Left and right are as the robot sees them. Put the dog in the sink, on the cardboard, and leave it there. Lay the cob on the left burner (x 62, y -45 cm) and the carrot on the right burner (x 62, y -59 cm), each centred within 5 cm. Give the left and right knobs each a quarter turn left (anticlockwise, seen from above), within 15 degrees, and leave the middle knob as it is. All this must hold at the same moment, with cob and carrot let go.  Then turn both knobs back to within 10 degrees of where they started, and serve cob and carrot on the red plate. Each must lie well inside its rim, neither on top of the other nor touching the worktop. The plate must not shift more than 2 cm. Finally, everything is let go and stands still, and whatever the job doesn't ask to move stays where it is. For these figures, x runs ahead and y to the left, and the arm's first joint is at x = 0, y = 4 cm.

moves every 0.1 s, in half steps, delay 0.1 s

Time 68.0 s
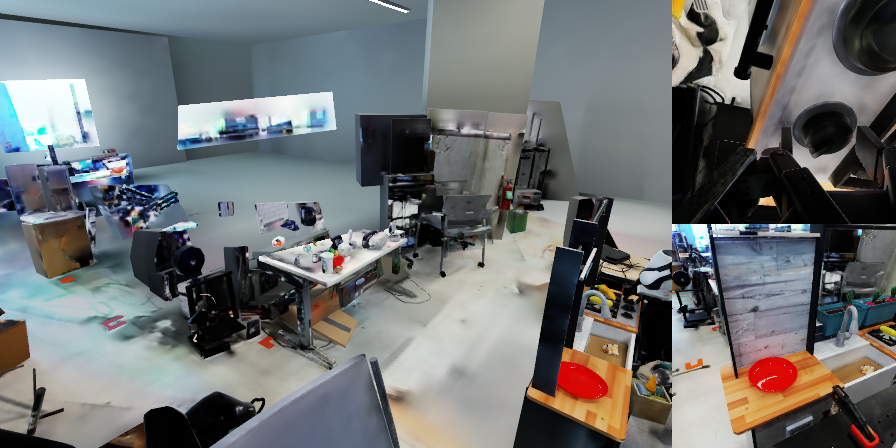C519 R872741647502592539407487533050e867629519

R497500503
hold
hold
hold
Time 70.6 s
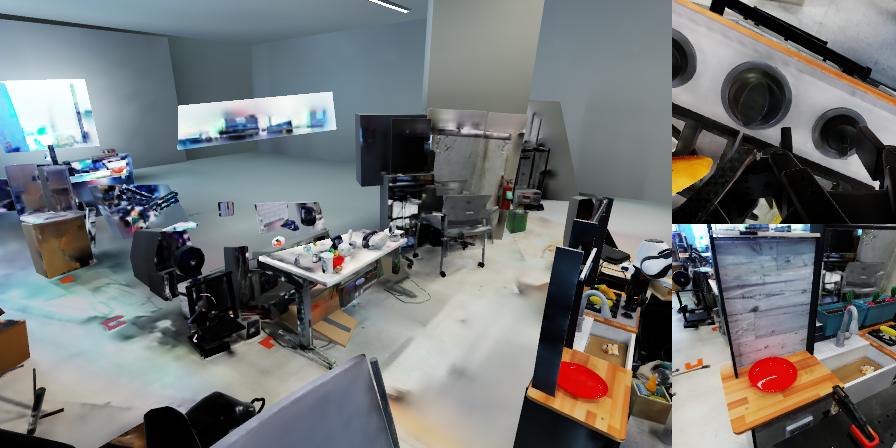C519 R849735619499600501478501403050e869603522

R476476474496470498500
R483476479498480499500
R484476482500484500500
R484476482500486500500
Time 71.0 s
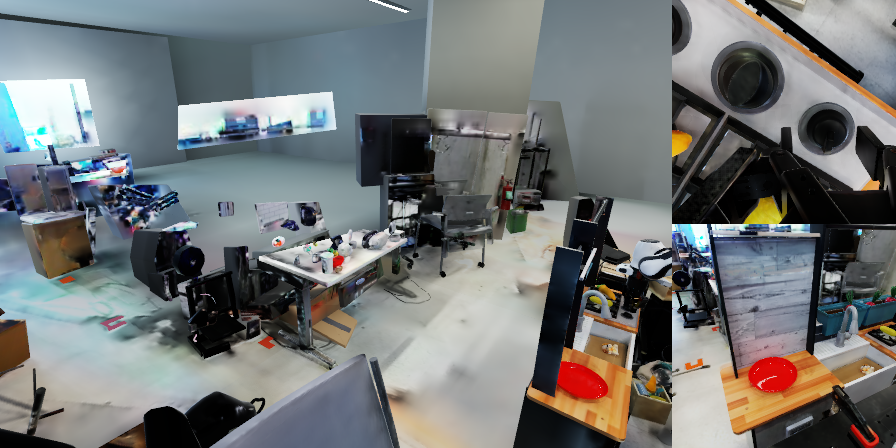C519 R848735618501600499489499401050e868603522

R483480479499488502500
R484490478497492501500
R489504476497496503500
R494514478
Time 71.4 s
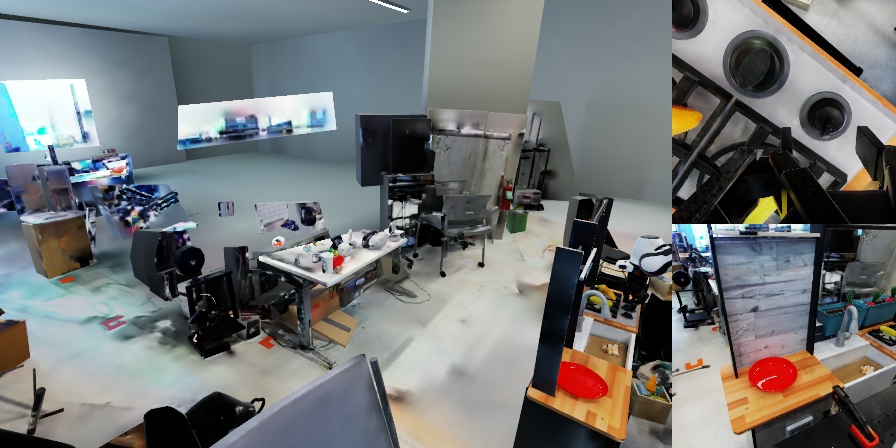C519 R846730618501600500494500400050e868599522

R498518484
R500514496
R498508504
R499502508
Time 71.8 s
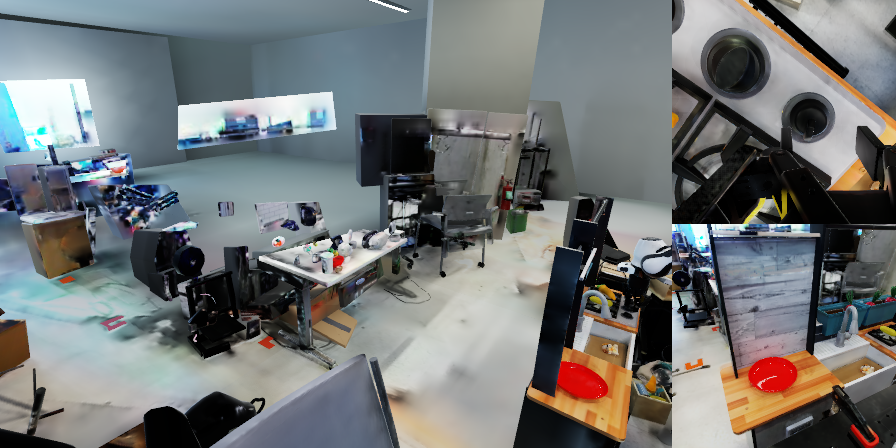C519 R846731614501600498495498400050e869598522

R496502509
R497502507
R499502506
R499502506
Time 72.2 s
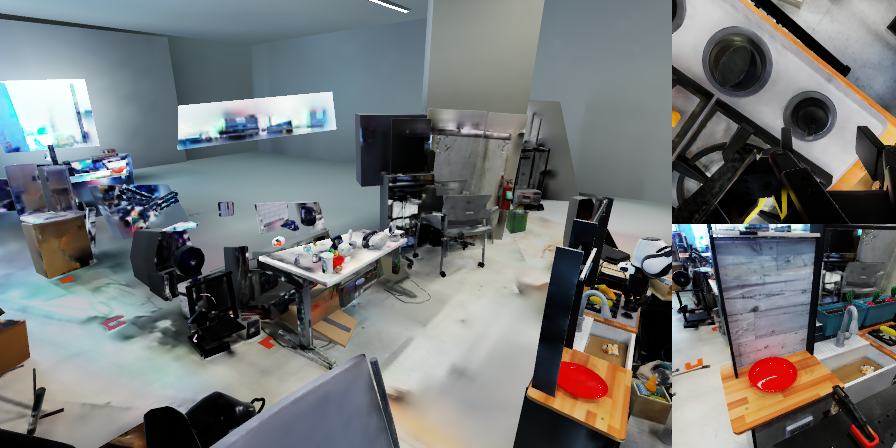C519 R846731615500600499495499400050e869598522

R499502506
R499502506
R499502506
R500504504
R500504504
R499506502
R499504502
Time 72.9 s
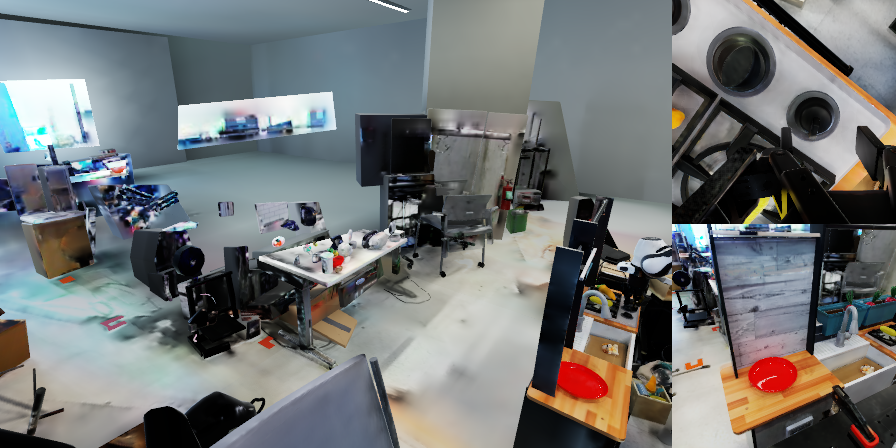C519 R846731616500600499495499400050e869598522

hold
hold
hold
hold
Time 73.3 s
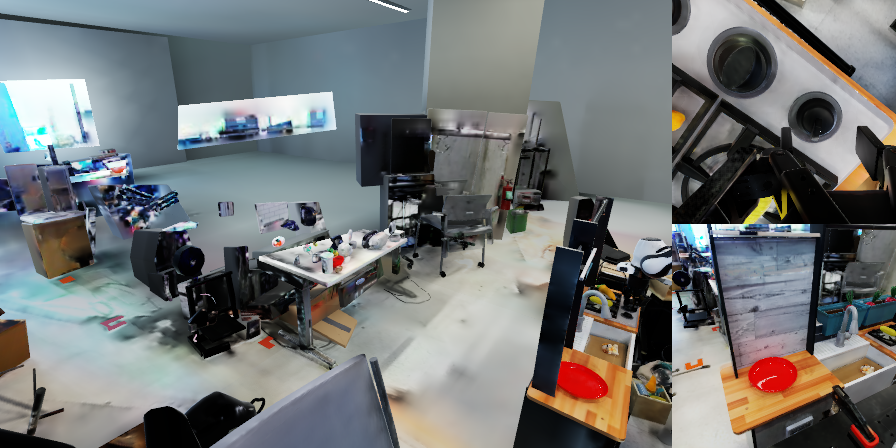C519 R846732616500600499495499400050e869599522

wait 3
R503516499
R504532500
R504544500
R506554502
R505548504
